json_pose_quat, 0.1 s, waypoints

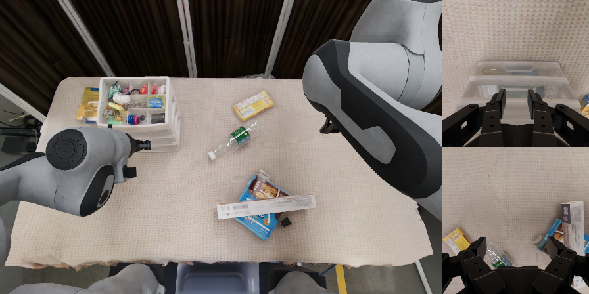R 464 -259 297, -2 -1 -100, -100 -1 2, 78. L 412 263 164, 40 1 -92, -6 100 -1, 30. Camera 150 -12 841, 37 2 -93, 5 -100 0
{"right": {"position": [0.464, -0.259, 0.297], "rotation": [0.013, 0.709, -0.705, -0.004], "gripper": 0.078}, "left": {"position": [0.412, 0.263, 0.164], "rotation": [0.203, -0.032, 0.979, -0.001], "gripper": 0.030}}

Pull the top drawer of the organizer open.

{"right": {"rotation": [0.011, 0.708, -0.706, -0.001]}, "left": {"position": [0.414, 0.265, 0.163], "rotation": [0.204, -0.038, 0.978, 0.000]}}
